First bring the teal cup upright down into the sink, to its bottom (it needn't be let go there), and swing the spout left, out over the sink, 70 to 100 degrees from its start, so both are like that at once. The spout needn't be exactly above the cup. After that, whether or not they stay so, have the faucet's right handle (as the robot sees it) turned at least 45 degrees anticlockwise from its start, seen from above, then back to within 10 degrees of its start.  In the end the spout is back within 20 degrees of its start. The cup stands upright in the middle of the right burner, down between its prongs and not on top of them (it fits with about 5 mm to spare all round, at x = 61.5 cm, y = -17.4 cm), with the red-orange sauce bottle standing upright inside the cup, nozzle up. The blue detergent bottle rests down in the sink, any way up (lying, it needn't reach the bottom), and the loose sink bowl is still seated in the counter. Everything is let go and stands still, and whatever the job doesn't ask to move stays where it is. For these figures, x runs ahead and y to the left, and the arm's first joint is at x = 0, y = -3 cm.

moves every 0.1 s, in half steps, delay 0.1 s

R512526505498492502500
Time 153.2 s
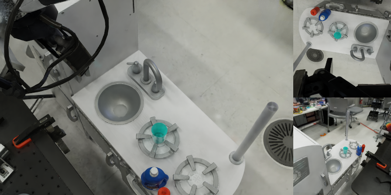C562 R467622335517598510424506565088e380519245

R527552510498484502500
R529554512498484502500
R537570513498482504500
R543576517496478504500
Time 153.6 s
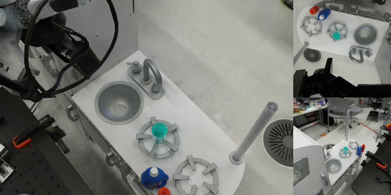C562 R468627336516598510421506561088e383518248

R550582521496474504500
R541564519498480504500
R546566523498480504500
R546570525498478504500
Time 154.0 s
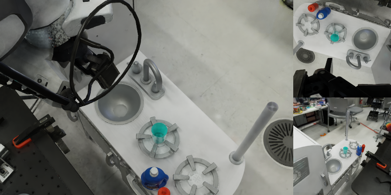C562 R474639337512599510415505552088e394517257

R550578527498474504500
R542564523498480504500
R544568525498480504500
R548572527498478502500
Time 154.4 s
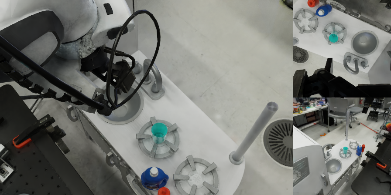C562 R479650339509599509410505542088e404518265

R552580528498476502500
R544566523498480502500
R546570523498480504500
R550574523498478502500
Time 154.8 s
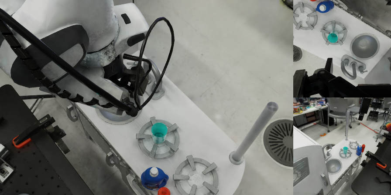C562 R484660341507599508406504533088e414522274

R556580524498476502500
R549566519498482502500
R551572518498480502500
R552574520498478502500
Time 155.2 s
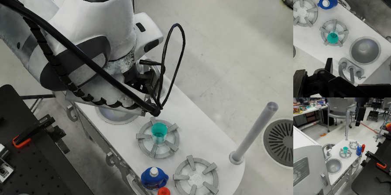C562 R489670343504600506403503522088e423527282

R556582524498476502500
R546568523498482502500
R548572523498480502500
R550576525498478502500
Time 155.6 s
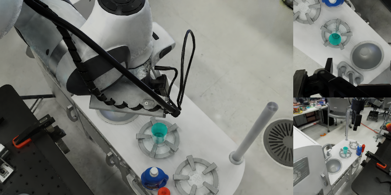C562 R494681345502600504401502512088e431534288

R554584524498476500500
R548570521498480500500
R545574519498482500500
R544580521498482500500
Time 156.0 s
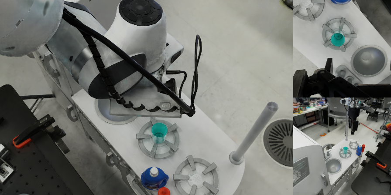C562 R499691347500600502400500503088e439542294

R546588521498480500500
R539572517500484498500
R537578517500486498500
R535582516500486498500
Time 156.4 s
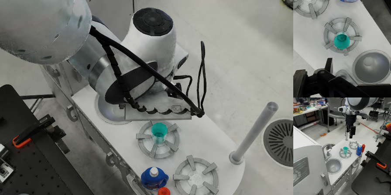C562 R503701349500600500400500496088e445550298

R535592518500486500500
R531576514502490500500
R529580514502492498500
R527580512502494498500
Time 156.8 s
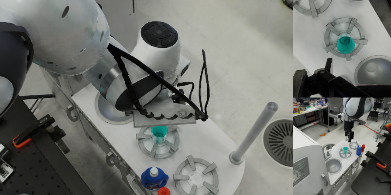C562 R506714350499600499400499491088e450561302

R525580512502494498500
R523574512502494498500
R521552511502494498500
R521542509
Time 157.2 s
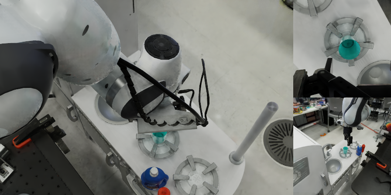C562 R507725351499600499401499489088e453570304

R519534507
R516532505
R516530505
R514528503
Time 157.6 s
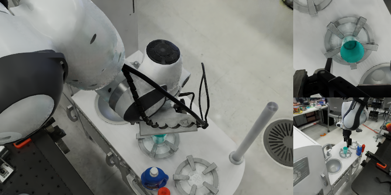C562 R508730352499600498401499489088e455575305

R514526503
R514526503
R514524503
R514520501
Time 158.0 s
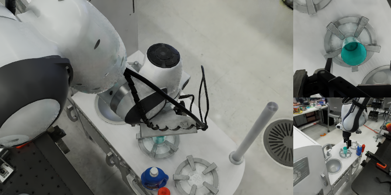C562 R509733352499600498401499489088e455578306

R512514501
R512510501
R512506501
R512504499
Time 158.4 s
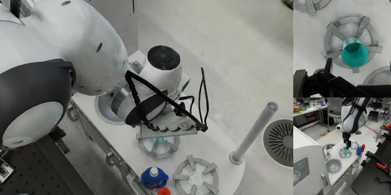C562 R509735352499600499401499489088e456580306

R510502499
R510502499
R508502499
R504502500
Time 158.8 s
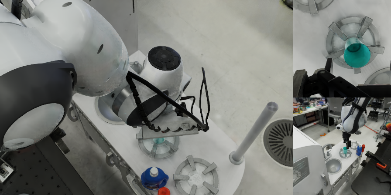C562 R510735352500600499401500488088e456580306

hold
hold
hold
hold
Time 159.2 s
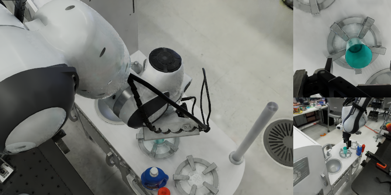C562 R510735352500600499401500487088e457580305

hold
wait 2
R500526502
R500552504
R500572506
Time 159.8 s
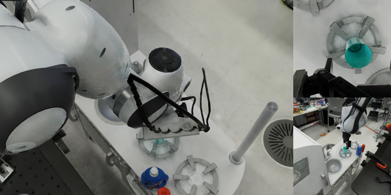C562 R510736352500600499401500487088e457582305

R503580508
R505568508
R507554510
R509532509502502498460
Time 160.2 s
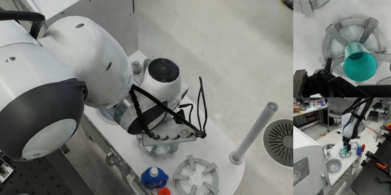C562 R509746352499600499401499487088e458590306

R507516510502502498460
R505504508500502500460
R502500504500502500460
R502500504500502500460
